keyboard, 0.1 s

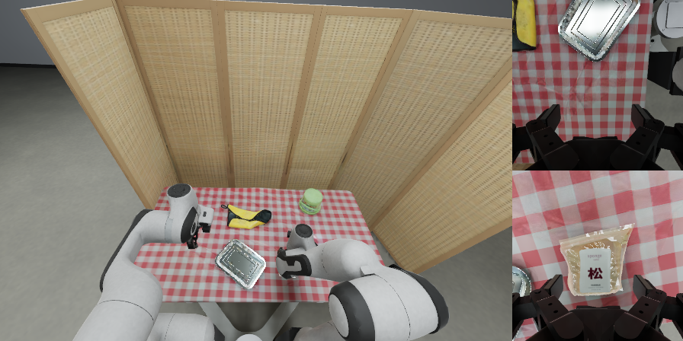R 217 1043 374, 0 100 1, 97 0 -24, 85. L -225 811 387, 0 100 2, -2 2 -100, 85. Camera 1127, 3 71 70, 100 -4 0

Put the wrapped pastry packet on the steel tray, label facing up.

-
